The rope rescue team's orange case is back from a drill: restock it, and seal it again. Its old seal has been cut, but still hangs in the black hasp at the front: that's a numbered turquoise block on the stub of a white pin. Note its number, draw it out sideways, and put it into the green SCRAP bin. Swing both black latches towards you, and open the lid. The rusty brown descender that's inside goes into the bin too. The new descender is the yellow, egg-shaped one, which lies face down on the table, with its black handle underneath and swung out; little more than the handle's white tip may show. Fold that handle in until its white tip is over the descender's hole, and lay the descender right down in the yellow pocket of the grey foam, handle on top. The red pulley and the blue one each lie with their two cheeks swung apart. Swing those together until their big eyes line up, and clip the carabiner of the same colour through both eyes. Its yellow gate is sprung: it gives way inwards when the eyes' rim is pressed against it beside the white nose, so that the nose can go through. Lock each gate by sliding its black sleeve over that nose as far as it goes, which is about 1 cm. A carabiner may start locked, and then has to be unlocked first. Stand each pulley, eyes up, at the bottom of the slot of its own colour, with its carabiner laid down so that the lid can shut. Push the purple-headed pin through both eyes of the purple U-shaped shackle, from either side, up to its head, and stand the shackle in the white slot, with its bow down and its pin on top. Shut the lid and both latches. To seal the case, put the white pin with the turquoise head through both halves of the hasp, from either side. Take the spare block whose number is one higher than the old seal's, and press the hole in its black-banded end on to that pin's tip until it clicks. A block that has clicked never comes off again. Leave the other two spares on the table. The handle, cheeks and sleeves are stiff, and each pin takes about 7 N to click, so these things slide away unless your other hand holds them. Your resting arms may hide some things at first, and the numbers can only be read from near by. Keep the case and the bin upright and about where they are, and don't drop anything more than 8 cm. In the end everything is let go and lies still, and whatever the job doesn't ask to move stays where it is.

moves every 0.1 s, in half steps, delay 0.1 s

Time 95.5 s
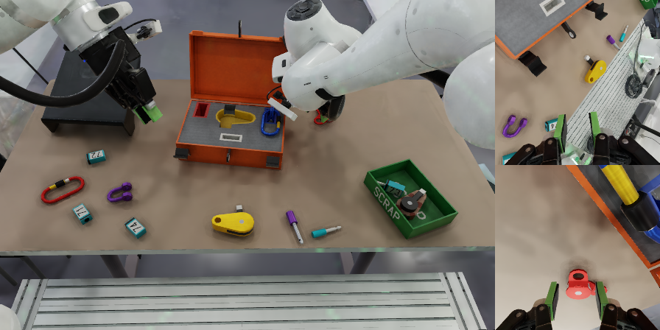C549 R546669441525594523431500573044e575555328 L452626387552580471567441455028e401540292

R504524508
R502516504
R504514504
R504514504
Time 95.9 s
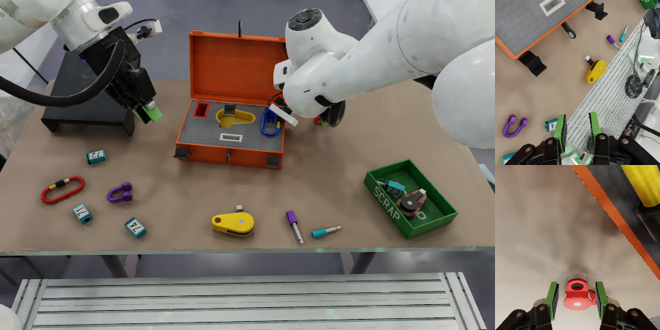C549 R547673442524594523431500573044e574557330 L452626387552580471567441455028e401540292

R504512504
R502512504
R504512504
R502508502
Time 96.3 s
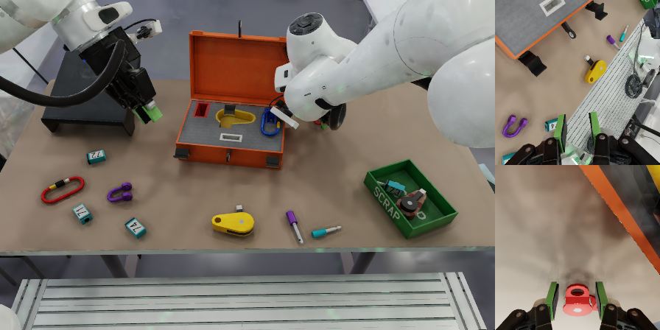C549 R547675443524594523431500573044e574558331 L452626387552580471567441455028e401540292

hold
R500500500500502500460
R500498500500502500460
R500498500500500498460
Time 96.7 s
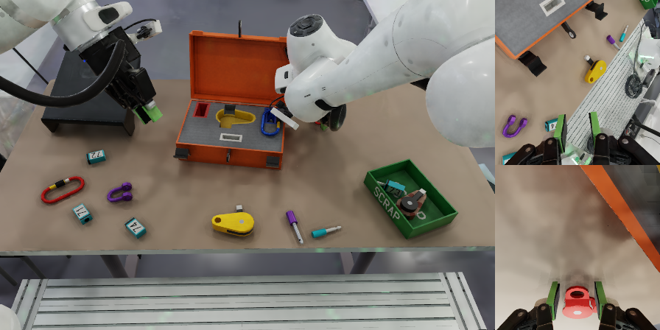C549 R548676443524594523432500573037e574559332 L452626387552580471567441455028e401540292

R500500500500500498468
R500500500500500500470
R500500502500500500470
R500500500500500500470
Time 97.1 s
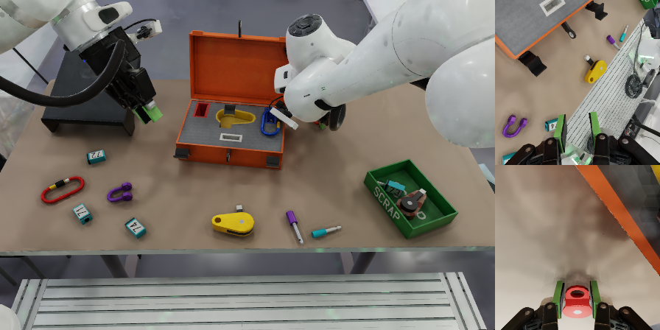C549 R547676443525594523432500573030e574558331 L452626387552580471567441455028e401540292

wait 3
R507486490 L530510504496492506500
R513472481 L558520505489484511500
R517464473 L572526508487484513500
R524474455500498500490 L563524511487484513492
R531490440500494500490 L557522513487482513492
